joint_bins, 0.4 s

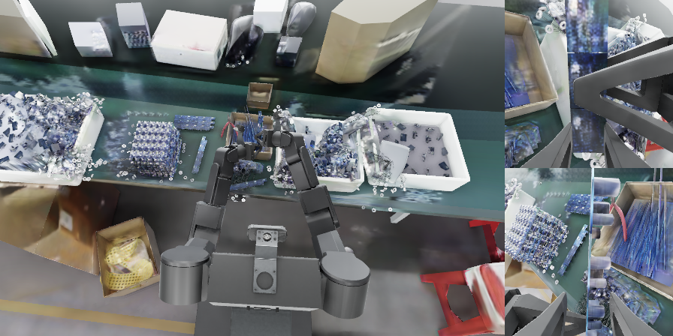R joints -43 2 24 -74 -53 -9 68, 587 26 238, 41 71 -58, 41 -71 -57, 36. L joints 29 0 -10 87 45 1 -67, 551 34 215, 54 -69 -48, -39 -71 58, 25. Camera -105 33 1291, 46 1 -89, 6 -100 1

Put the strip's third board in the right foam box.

127 129 129 128 127 127 128 96 128 128 128 128 128 128 128 0
